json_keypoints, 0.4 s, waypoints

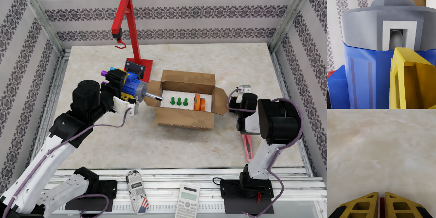R 410 -328 22, 86 -5 -51, -6 -100 0, 5. L 282 149 316, 82 -45 -37, -32 18 -93, 86. Camera -169 3 956, 49 2 -87, 0 -100 -2
{"right": {"points": [307.1, -322.4, 83.0, 411.0, -315.6, 22.0, 409.6, -340.7, 22.0]}, "left": {"points": [184.3, 202.8, 360.0, 265.1, 158.6, 266.6, 299.2, 139.7, 365.1]}}

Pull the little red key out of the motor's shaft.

{"right": {"points": [303.6, -322.5, 73.1, 407.1, -318.2, 11.6, 406.0, -338.2, 11.6]}, "left": {"points": [184.4, 201.9, 362.0, 272.8, 153.9, 288.9, 293.3, 142.8, 350.4]}}
